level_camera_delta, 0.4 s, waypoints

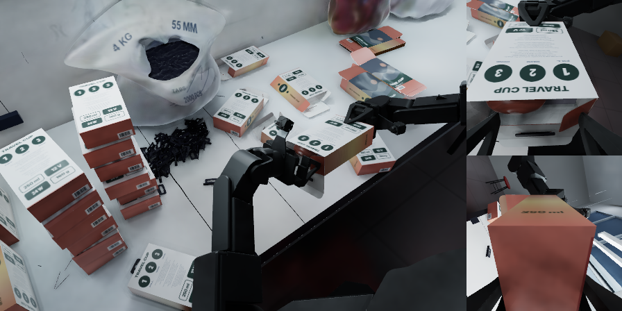R 301 592 598, -77 -10 -63, -12 -95 30, 55. L 162 571 483, 80 40 45, 58 -31 -75, 79. Camera 832, 0 75 66, 100 1 0

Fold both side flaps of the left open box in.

R500499499500500500495 L485503504499499501501
